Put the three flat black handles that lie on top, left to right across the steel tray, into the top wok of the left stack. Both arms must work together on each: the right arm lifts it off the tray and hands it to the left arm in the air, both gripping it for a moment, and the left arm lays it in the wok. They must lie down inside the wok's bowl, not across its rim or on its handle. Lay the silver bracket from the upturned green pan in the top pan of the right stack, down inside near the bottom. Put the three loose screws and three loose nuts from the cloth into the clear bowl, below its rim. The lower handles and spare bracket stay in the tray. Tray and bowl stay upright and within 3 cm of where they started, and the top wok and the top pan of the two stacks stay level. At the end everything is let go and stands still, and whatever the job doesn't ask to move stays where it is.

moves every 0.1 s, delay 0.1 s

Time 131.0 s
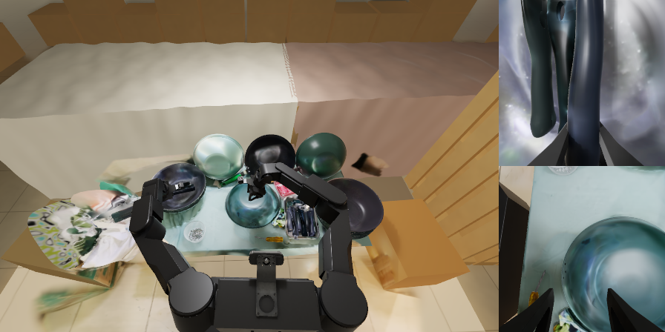C551 R498737393456589489489507599047e580685356 L386773421501592538532536412021e397696338

R503499501 L500506496
L500506497
L500503498
hold
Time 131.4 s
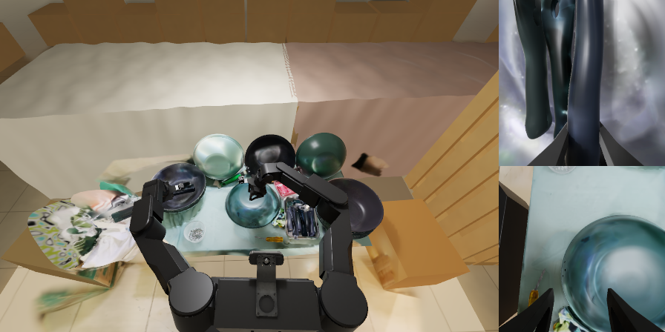C551 R499736393457589489489507599047e581685356 L386774421501593537531535412021e397696338

hold
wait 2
L500500500500500500520
L500500500500500500520
L500500500500500500517
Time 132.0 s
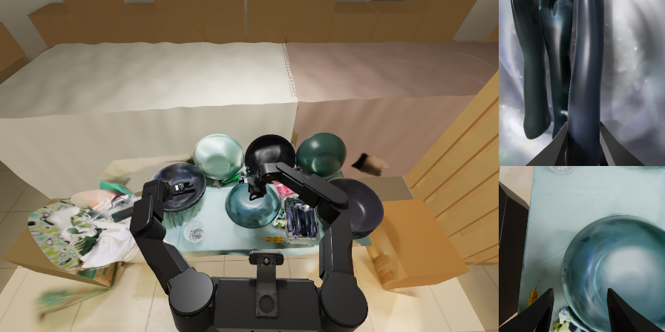C551 R499736393457589489489507599047e581685356 L386775421501593537531535412030e398697338

hold
hold
hold
hold
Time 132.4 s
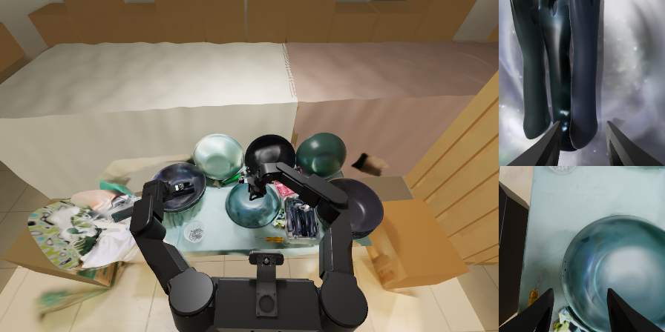C551 R499736393457589489489507599047e581685356 L386775421501593537531535412039e397697337

L500494499
L500488497
L503480498
L500476496
L501471497
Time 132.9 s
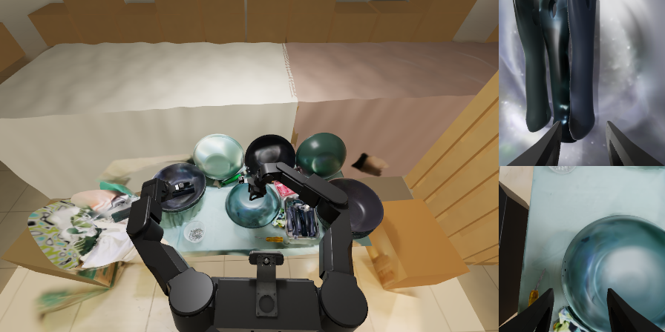C551 R499736393457589489489507599047e581685356 L386771419499594535531534411039e395696335

L505468498
L510459501
L514450503503501499500
L510462506504501499500
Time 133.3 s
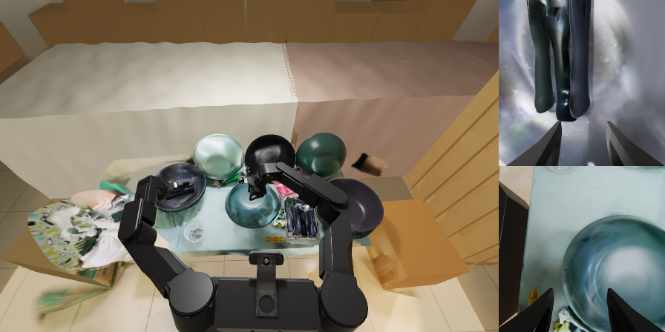C551 R499736393457589489489507599047e581685356 L388761416499594533532532411039e390694330

L503481506504501499500
L499495501
L497497500
L498497500
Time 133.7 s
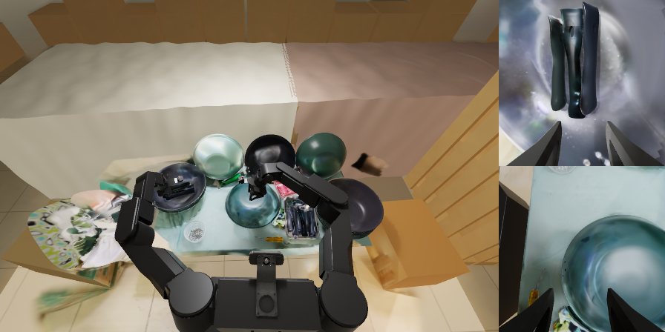C551 R499736393457589489489507599047e581685356 L390754417501593536532534411039e388692329

L497496500
L498497500
L499498500
hold
hold
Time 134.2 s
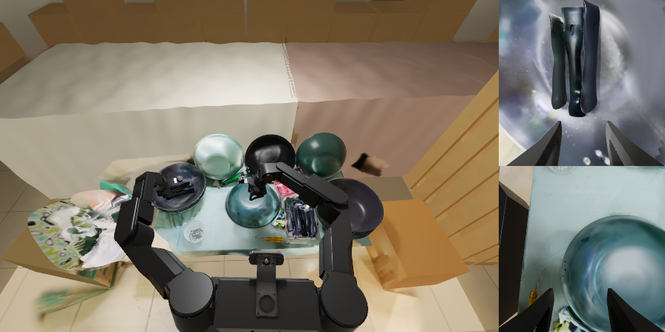C551 R499736393457589489489507599047e581685356 L390754417501593536532534412039e388692329

hold
hold
hold
hold
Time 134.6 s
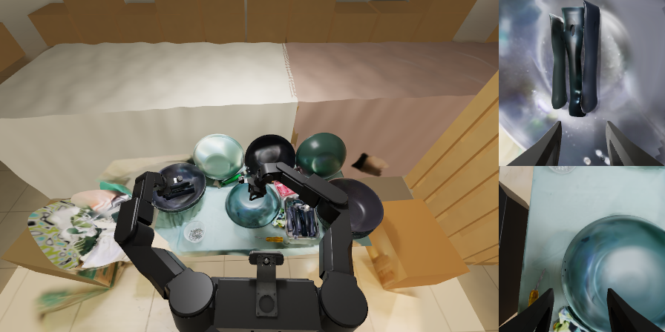C551 R499736393457589489489507599047e581685356 L390754417501593537532534412039e388692329

hold
hold
hold
hold
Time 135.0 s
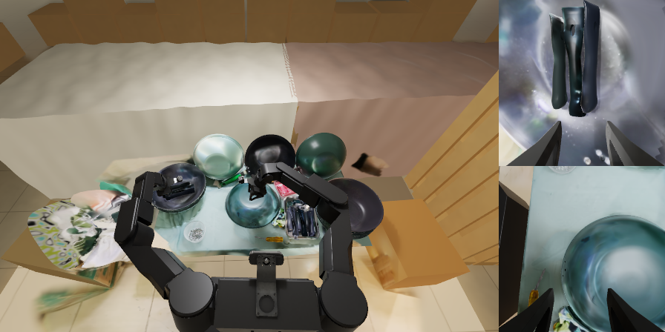C551 R499736393457589489489507599047e581685356 L390754417501593537532534412039e388692329

hold
hold
hold
hold
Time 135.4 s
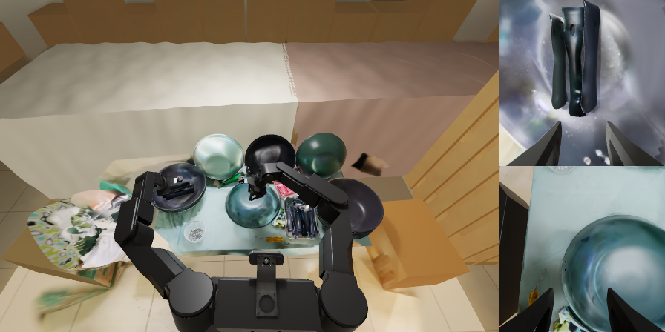C551 R499736393457589489489507599047e581685356 L390754417501593537532534412039e388692329

done
